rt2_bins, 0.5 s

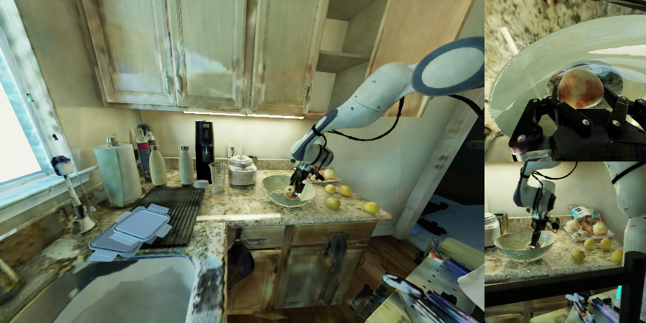R 607 113 46, 12 21 -97, -87 49 0, 88. Camera 93 692 473, 86 -40 -33, -41 -91 5

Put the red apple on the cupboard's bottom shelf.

0 129 130 119 128 128 128 117
